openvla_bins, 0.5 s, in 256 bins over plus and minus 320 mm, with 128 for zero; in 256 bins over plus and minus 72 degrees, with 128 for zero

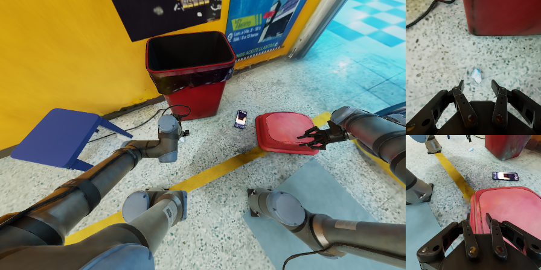R 577 38 671, -64 28 72, 15 -87 47, 42. L -154 10 756, -4 19 98, 99 -16 7, 70. Camera 764, 0 -43 -90

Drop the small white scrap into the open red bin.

128 128 128 128 128 128 124 127 133 150 128 128 128 204
